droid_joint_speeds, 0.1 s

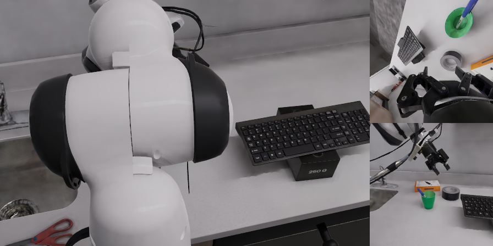R joints -11 7 1 -114 -42 119 51, 566 -230 183, -4 -59 -81, 62 62 -48, 82. Camera -194 11 874, 66 -19 -72, -27 -96 1

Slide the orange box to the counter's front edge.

[-0.08, 0.41, 0.02, 0.56, 0.48, -0.01, 0.01, 0.00]
